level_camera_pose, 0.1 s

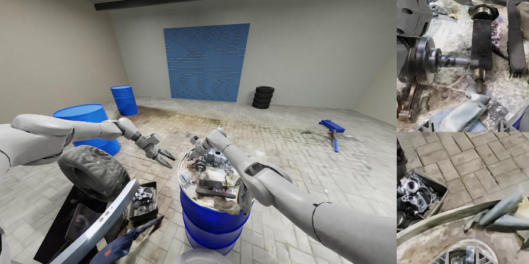R -57 612 646, -43 80 41, 69 -1 73, 19. L -163 525 507, 69 72 -6, -9 0 -100, 54. Base. Camera 669, 0 51 86, 100 0 0
R486653412457580541569499573019 L459631377569572494491500400054 B500500500

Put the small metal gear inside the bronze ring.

R486656411457580541569499573011 L459631377569572494491500400056
